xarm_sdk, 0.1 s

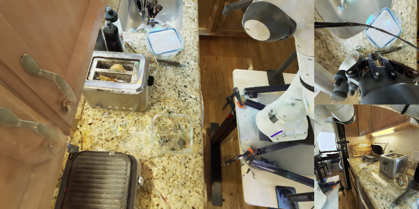R 612 -375 178, 11 8 -99, -90 43 -7, 29. Camera 494 400 828, 4 -46 -89, -100 -9 0
arm.set_servo_cartesian([612.4, -375.4, 178.1, -176.1, 6.8, -115.4])
arm.set_gripper_position(284)

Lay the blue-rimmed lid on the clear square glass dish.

arm.set_servo_cartesian([618.6, -425.6, 125.3, -179.3, 1.7, -107.6])
arm.set_gripper_position(289)
